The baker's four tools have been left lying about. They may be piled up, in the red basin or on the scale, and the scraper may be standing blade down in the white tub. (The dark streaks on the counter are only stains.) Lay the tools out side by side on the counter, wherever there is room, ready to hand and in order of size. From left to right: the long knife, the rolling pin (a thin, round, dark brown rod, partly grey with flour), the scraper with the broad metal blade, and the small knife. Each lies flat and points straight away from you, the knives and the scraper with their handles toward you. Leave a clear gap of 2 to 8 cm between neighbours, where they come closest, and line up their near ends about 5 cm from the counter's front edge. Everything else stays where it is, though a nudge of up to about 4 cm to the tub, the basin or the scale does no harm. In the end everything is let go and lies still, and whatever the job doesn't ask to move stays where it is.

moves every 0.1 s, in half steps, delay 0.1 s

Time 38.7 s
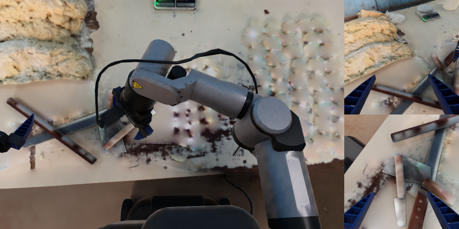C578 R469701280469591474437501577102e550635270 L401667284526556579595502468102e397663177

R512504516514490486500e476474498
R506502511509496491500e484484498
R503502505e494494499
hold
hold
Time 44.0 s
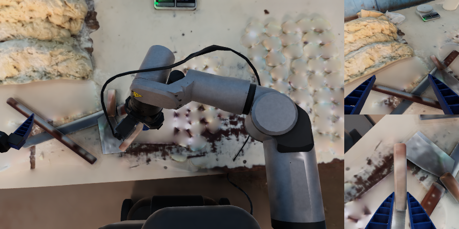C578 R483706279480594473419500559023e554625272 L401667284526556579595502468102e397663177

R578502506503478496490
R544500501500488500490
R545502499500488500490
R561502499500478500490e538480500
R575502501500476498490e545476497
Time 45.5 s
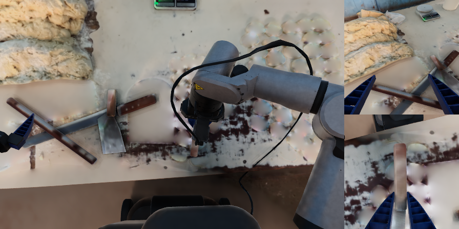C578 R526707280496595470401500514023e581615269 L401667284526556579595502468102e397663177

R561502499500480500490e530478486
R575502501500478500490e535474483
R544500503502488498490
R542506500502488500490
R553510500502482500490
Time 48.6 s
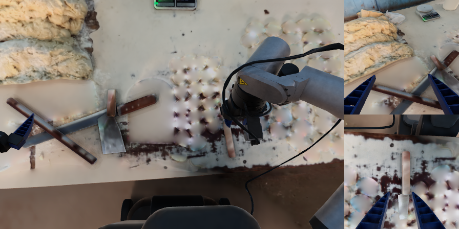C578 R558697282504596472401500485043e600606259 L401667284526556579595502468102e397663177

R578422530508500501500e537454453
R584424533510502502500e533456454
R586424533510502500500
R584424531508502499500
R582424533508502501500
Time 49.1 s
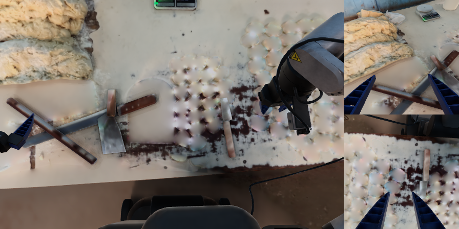C578 R579678289503597478401500484043e607597249 L401667284526556579595502468102e397663177

R549454522506502499500
R519484509505504497500
hold
hold
hold
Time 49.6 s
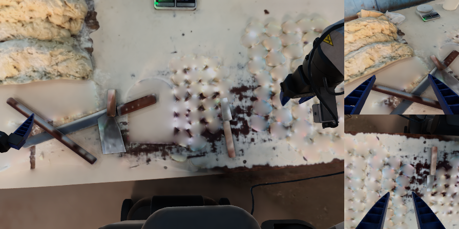C578 R585672292503598481401500486043e608592245 L401667284526556579595502468102e397663177

hold
L504500503e500500502
L513504508499502496500e499502508
L526508516497504491500e497506518
L539510522496508487500e496508528
L554512528494510485500e495510536
L568514535493510481500e495510544
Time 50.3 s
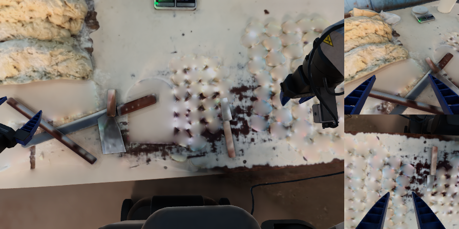C578 R585672292503598481401501486043e608592245 L409669288534556576593493464102e397664183

L579514538491514480500e496510552
L587514538489516480500e495508558
L598514537487518480500e498508564
L608516535485518479500e500504569
L615516530481520481500e501500573
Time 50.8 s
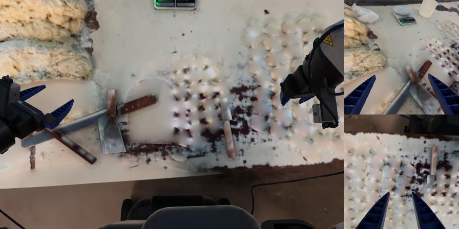C578 R585672292503598481401501486043e608592245 L432673297554555564584471454102e396666198

L618516522478520485500e502494579
L617516516477520490500e504488581
L614520509475520494500e506482582
L609522502474520498500e510476582
L602524493473518504500e512470581
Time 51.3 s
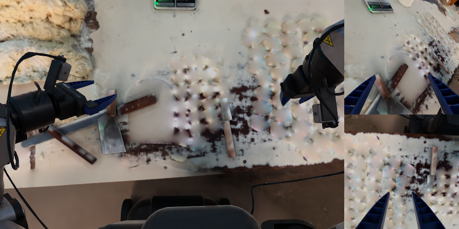C578 R585672292503598481401501486043e608592245 L459677301567560543573454450102e397664215

L591528489472514508500e513464577
L577532487472512514500e515460573
L561536485473508518500e517454571
L547538485474506522500e517450563
L528540486476502525500e518446557
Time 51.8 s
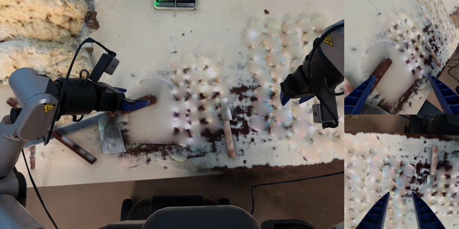C578 R585672292503598481401501486043e608592245 L480687297562577516575449457102e401653235

L512540490480496527500e517444551
L495538493483492532500e518442543
L482534499485490532500e518442539
L469530503487488532500e517442533
L458526508491484533500e516442527
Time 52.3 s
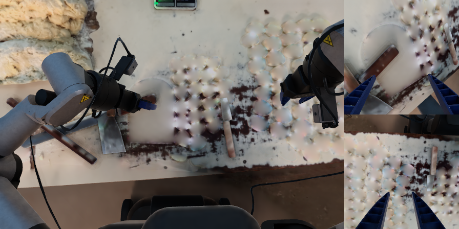C578 R585672292503598481401501486043e608592245 L478697295538592506589465471102e405639246

L450518511493482531500e515444522
L443512516495482530500e514448516
L441508517498480528500e512450512
L443504518500480524500e511454510
L445498516501482522500e509460505
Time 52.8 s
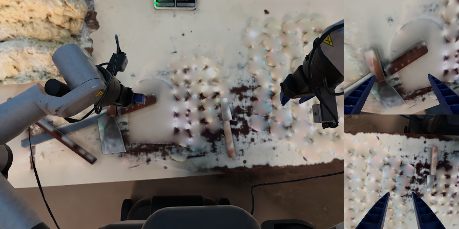C578 R585672292503598481401501486043e608592245 L465700299513599507599488489102e409626251

L449496517501482520500e509466505
L455494513502484516500e508470503
L462494510502488512500e504476501
L472494508501492508500e502482500
L483496506501494504500e502490500
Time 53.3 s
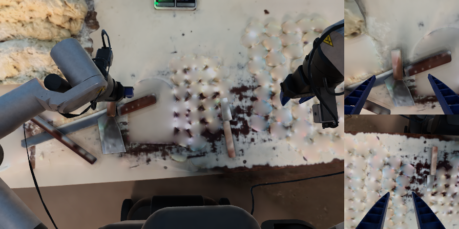C578 R585672292503598481401501486043e608592245 L455699302499600508600501501102e410619252

L491498503e500496500
hold
hold
hold
hold
L500508502500500500460
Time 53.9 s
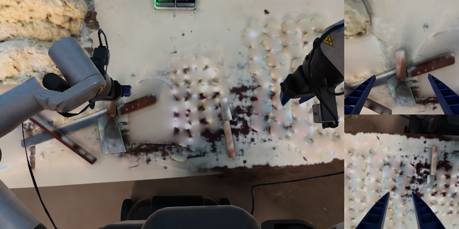C578 R585672292503598481401501486043e608592245 L453699302498600509600502502102e410619252

L500518502498500500460
L500542500496500499463
L500552502496500499483e513504510
L498542498496500499494e511496508
L498530502
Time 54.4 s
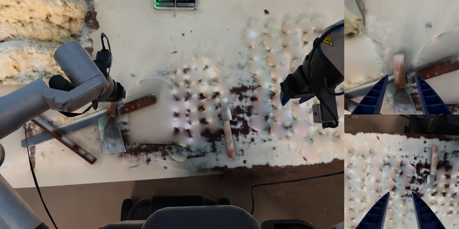C578 R585672292503598481401501486043e608592245 L453707302498600507600501503052e412620253

L502528502
L500528500496502499500
L498524500
L500520498
L500518498e506496503
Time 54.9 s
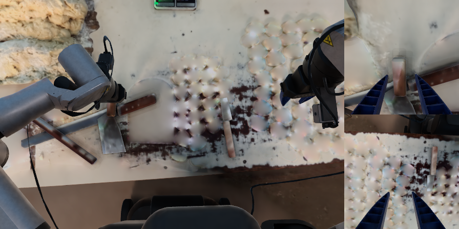C578 R585672292503598481401501486043e608592245 L454713303499600506600501502052e413622254

L500514500e506494503
L498510500
L502510500
L500512500498500498500
L500510500
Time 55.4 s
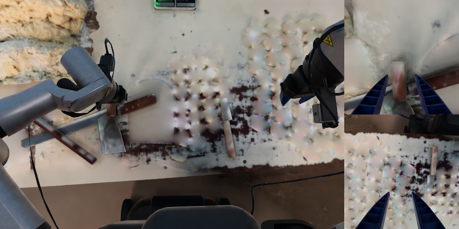C578 R585672292503598481401501486043e608592245 L454716303499600506600501502052e414622255

L500506500
hold
hold
hold
L502502498500500500460
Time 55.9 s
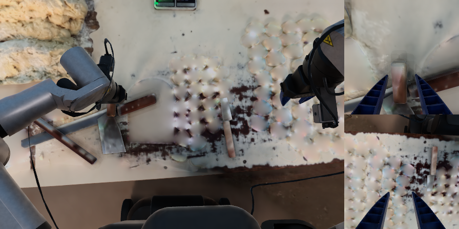C578 R585672292503598481401501486043e608592245 L453717303500600505600500502052e414623255

L500502498500500500460
L500500500500500500462
L500500498500500500472
L500500498500500500472
L500500500500500500472
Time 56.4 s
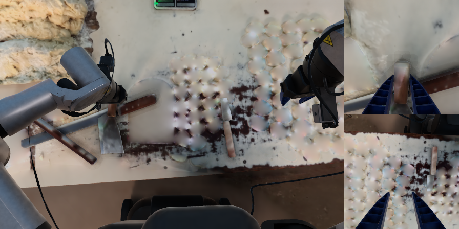C578 R585672292503598481401501486043e608592245 L454717303500600505600500502029e414622255

L500488500
L500476500
L502446502
L501424504
L503446509
L501480506
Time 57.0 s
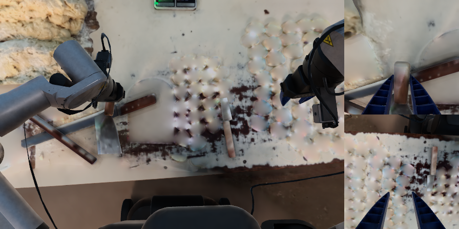C578 R585672292503598481401501486043e608592245 L454706303500600505600500502029e413618254

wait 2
L502498500e502500502
L506498501500506500490e506500503
L514498500500514500490e509500505
L524498500500522500490e513500508
L531500499500526500490e515500510
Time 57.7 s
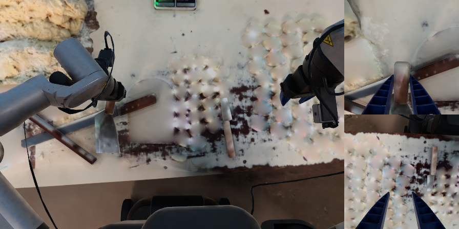C578 R585672292503598481401501486043e608592245 L456706303500600505600500493029e414618254

L535500495500532500490e518502513
L541500494498538500490e520502513
L547500495500544500490e524502516
L552498494500546500490e526500516
L554498490500552500490e528500516
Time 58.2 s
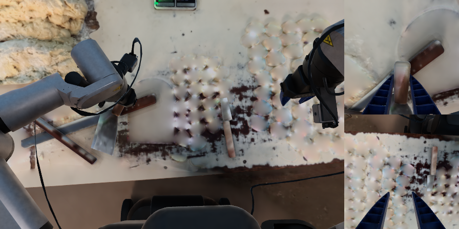C578 R585672292503598481401501486043e608592245 L465706301501600503592500461029e419618257

L558498489500556498490e530500517
L561500485500558498490e532500515
L564500481500560500490e534502515
L564500477500564500490e538502516
L566500478500566498490e538500516
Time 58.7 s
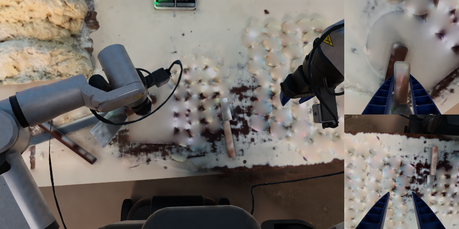C578 R585672292503598481401501486043e608592245 L480707297503600501559499419029e427618261

L564500475500566498490e538500514
L563500471500568500490e540502514
L563500469502570500490e543502513
L564500467502570498490e543500511
L560502467500568498490e541500508
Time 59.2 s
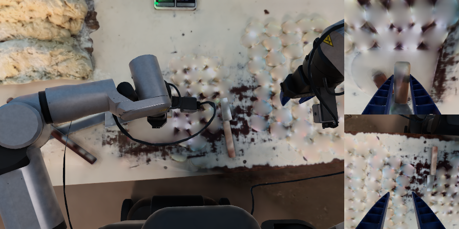C578 R585672292503598481401501486043e608592245 L498707289504600499492499400029e438619265

L556502464500568500490e543500509
L554502462502568500490e544502507
L550502461502566500490e542500504
L548502463500564500490e540500504
L544502462500562500490e538500502
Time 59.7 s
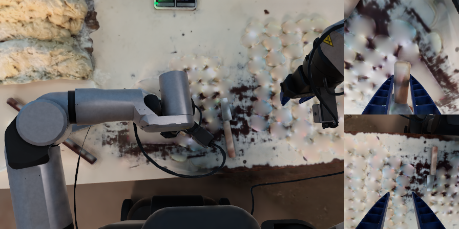C578 R585672292503598481401501486043e608592245 L511708278503600496434499425029e448619266

L542502464500558498490e536500501
L538500463500556498490e534500501
L536500463500552500490e533500499
L531502466500548500490e533502499
L529502470500544498490e527500498
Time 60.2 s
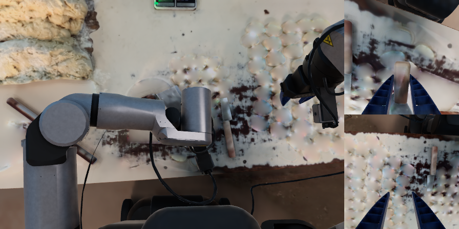C578 R585672292503598481401501486043e608592245 L520709269501600495406499466029e457620267

L524502473500540498490e525500498
L520502475500536500490e523500497
L517502478500528500490e518500499
L513500482500522500490e514500498
L510498487500516500490e510500500
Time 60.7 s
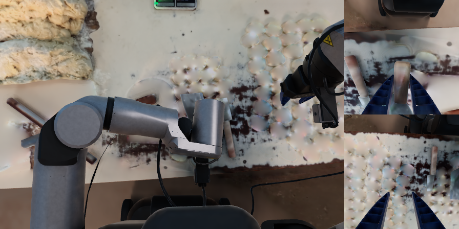C578 R585672292503598481401501486043e608592245 L524710263500600494400500494029e462620266

L507498493500510500490e506500499
L504498499e502498500
hold
hold
hold
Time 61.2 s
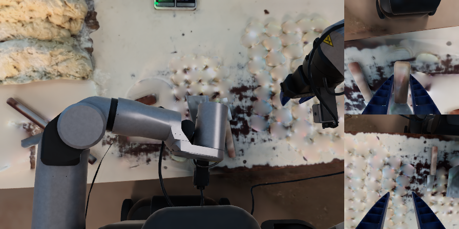C578 R585672292503598481401501486043e608592245 L525710262500600494400500500029e463621266

hold
L502510500
L502518500
L500526500
L498526502
L498522500500498498490e504500499
L498518500e504496499
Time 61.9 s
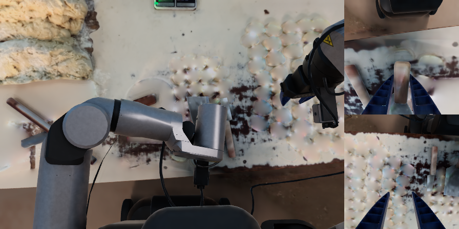C578 R585672292503598481401501486043e608592245 L526714262501600494400501500029e464622266

L496512501
L498512502
L500512500
L500512500
L500512502
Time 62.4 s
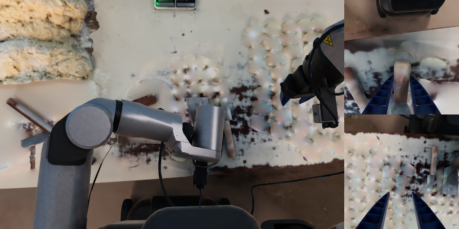C578 R585672292503598481401501486043e608592245 L526717262501600495400501500029e464622266

L498510502
L498506500
hold
hold
hold
L500502500502500500521
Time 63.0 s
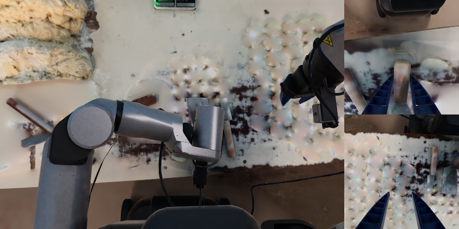C578 R585672292503598481401501486043e608592245 L526718262501600495400501499029e464623266

L500500500502500500521
L498484498500500500517
L500466500
L502430502
L502404502
